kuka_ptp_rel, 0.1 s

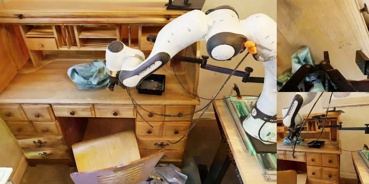R joints 4 49 -23 -85 -6 145 21, 738 -237 89, 15 -38 -91, 45 85 -28, 47. Camera 557 660 788, 3 -77 -63, -100 -4 0

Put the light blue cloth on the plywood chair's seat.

PTP_REL {A1 -1.94, A2 0.02, A3 0.82, A4 0.82, A5 1.20, A6 -0.05, A7 -0.96}
GRIP(69.5)
